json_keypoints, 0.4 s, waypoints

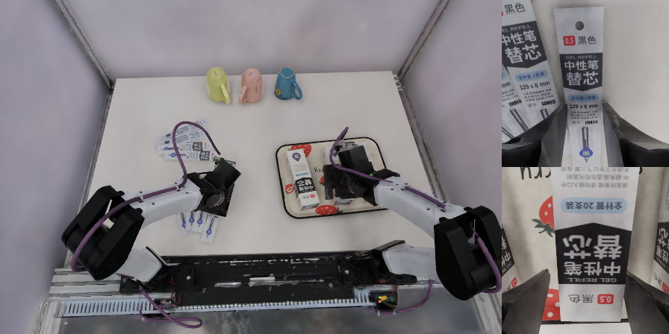R 240 -236 34, 47 2 -88, 4 -100 0, 73. L 204 149 18, 34 -2 -94, -27 -96 -8, 34. Camera -115 39 907, 46 0 -89, -3 -100 -1
{"right": {"points": [183.4, -238.0, 139.9, 238.3, -189.7, 34.1, 242.2, -282.2, 34.3]}, "left": {"points": [162.8, 151.7, 130.5, 196.4, 123.0, 15.7, 211.1, 174.9, 19.8]}}

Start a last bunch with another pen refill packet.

{"right": {"points": [186.3, -247.6, 202.8, 241.1, -198.0, 97.3, 246.2, -291.2, 97.5]}, "left": {"points": [171.6, 132.0, 184.6, 201.6, 100.5, 70.1, 219.5, 145.9, 72.8]}}
